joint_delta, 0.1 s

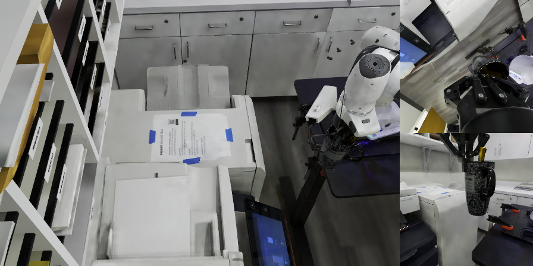R joints 32 -28 13 -157 6 127 -103, 253 241 133, -4 -4 -100, -64 -77 5, 7. Camera 746 868 1055, -7 -62 -78, -99 11 0

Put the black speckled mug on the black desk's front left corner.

R540440513444523517490493
